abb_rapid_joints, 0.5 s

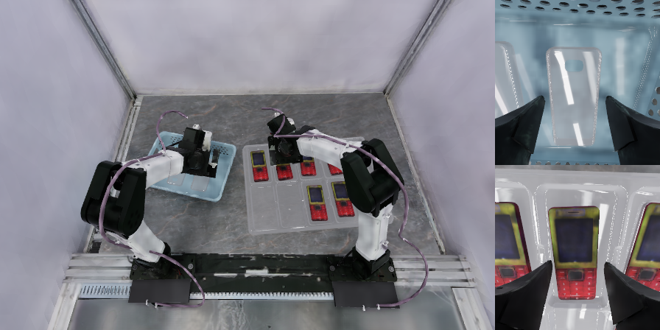R joints 33 115 80 -31 12 24, 377 -89 34, 45 3 -89, 10 -99 2, 63. L joints -17 97 51 -16 -3 -5, 338 214 24, 47 -9 -88, -19 -98 0, 80. Camera -111 18 857, 50 3 -87, 1 -100 -3
T_ROB_R: MoveAbsJ [33.3,115.3,79.7,-30.7,12.1,24.3], vmax, fine, tool0;
T_ROB_R: g_MoveTo 63.4;
T_ROB_L: MoveAbsJ [-17.3,96.6,51.4,-16.3,-3.3,-4.6], vmax, fine, tool0;
T_ROB_L: g_MoveTo 80.2;

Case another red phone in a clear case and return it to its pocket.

T_ROB_R: MoveAbsJ [33.4,115.7,79.7,-26.6,9.8,24.9], vmax, fine, tool0;
T_ROB_R: g_MoveTo 64.3;
T_ROB_L: MoveAbsJ [-17.4,96.6,51.8,-16.4,-3.4,-4.7], vmax, fine, tool0;
T_ROB_L: g_MoveTo 80.7;
